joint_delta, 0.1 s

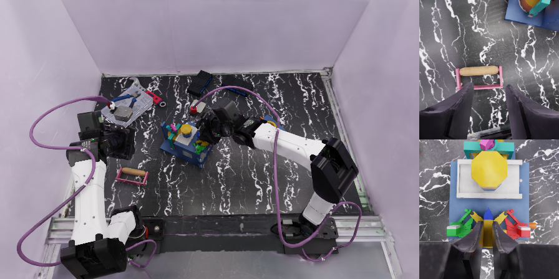R joints 47 98 73 -13 -13 -10, 299 67 163, 36 72 -60, 90 -45 0, 10. L joints 13 55 59 -58 17 21, 228 315 205, 62 -17 -77, -26 -97 0, 36. Camera -178 29 962, 50 1 -87, -1 -100 -1

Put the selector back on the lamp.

R501504501498503502490
